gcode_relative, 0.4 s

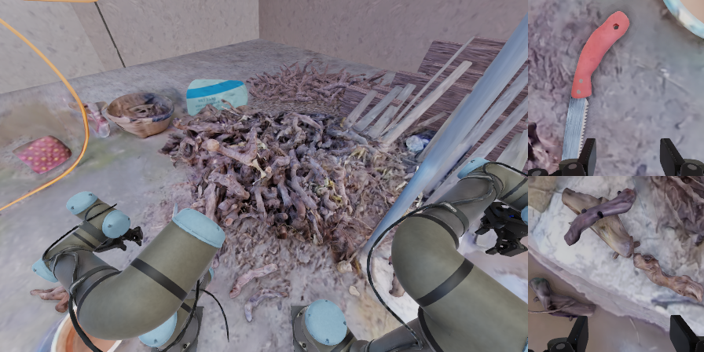R 205 -838 419, 0 0 -100, 97 -26 0, 71. L 273 491 262, -1 -4 -100, -34 94 -4, 56. Camera -114 -67 1073, 70 0 -71, 0 -100 0

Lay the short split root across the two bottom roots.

T1 G91 G1 X0.4 Y-0.7 Z-2.1 A0.2 B-0.3 C0.3 S71.2
T2 G91 G1 X32.0 Y112.3 Z-15.7 A-0.8 B0.2 C11.1 S56.1
